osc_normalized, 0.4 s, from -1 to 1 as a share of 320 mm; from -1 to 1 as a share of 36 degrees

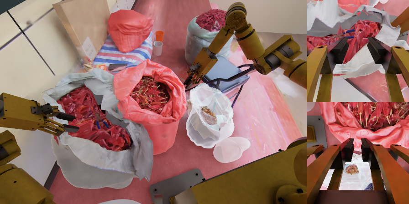R 498 -131 737, 15 23 -96, 99 -5 15, 15. L 374 444 830, 17 -41 -90, -97 -23 -8, 41. Camera 21 229 1329, 57 -19 -80, -31 -95 0

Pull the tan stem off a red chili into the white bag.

[-0.013, 0.063, 0.032, -0.036, -0.045, 0.097, 0.66, -0.001, -0.001, 0.000, 0.000, 0.000, 0.000, 0.08]
